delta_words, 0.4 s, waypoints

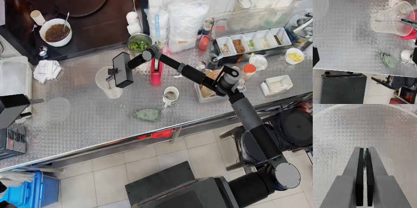R -253 973 510, -73 68 -6, -16 -9 98, 2. L -481 771 279, 30 83 48, 73 -52 44, 82. Base. Camera 1157, 0 93 36, 100 0 0

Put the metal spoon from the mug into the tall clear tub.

R left 2 down 1 away 4 cw 1 tipleft 1 close 2 L tipaway 0 B500500500
